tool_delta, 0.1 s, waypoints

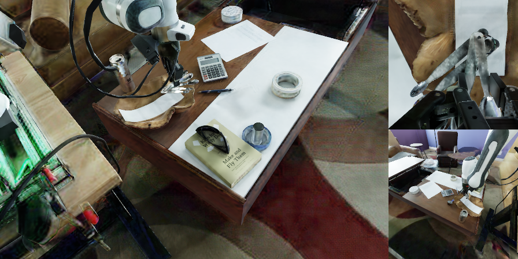R -135 609 702, -2 99 -10, -50 8 86, 31. Camera 716, -8 79 61, 99 10 0

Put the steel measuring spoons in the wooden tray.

R536536530502505448469
